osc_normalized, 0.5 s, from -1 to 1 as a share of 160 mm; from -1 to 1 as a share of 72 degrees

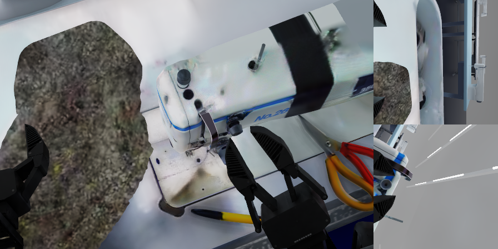R 294 -85 206, 85 27 45, 5 -90 44, 29. L 472 232 106, 95 -13 -29, -13 -99 1, 94. Camera 149 49 762, 33 -12 -94, -36 -93 0

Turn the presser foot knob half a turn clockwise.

[-0.110, -0.151, 0.178, -0.114, 0.198, 0.372, 0.29, 0.000, 0.000, 0.000, 0.000, 0.000, 0.000, -1.00]
